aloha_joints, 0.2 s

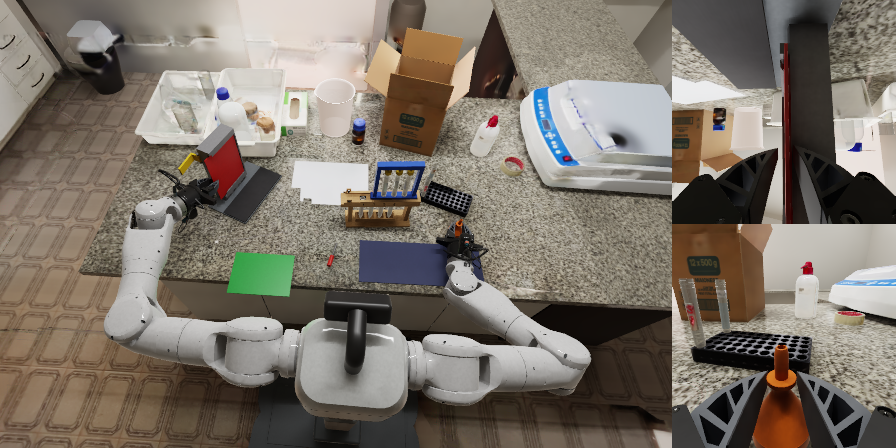R joints -67 -14 31 -110 68 -20 -43, 525 -355 41, 98 -13 -12, -13 -99 0, 25. L joints -119 10 122 -72 109 -11 36, 564 485 143, 87 -36 -35, 38 92 0, 23. Camera -166 30 1079, 54 3 -84, 8 -100 1
[-2.072, 0.172, 2.121, -1.249, 1.896, -0.193, 0.636, 0.26, -1.170, -0.252, 0.541, -1.912, 1.180, -0.354, -0.750, 0.28]

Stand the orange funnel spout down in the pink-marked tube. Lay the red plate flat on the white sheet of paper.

[-2.075, 0.173, 2.119, -1.248, 1.896, -0.192, 0.633, 0.27, -1.169, -0.252, 0.541, -1.912, 1.181, -0.352, -0.750, 0.00]
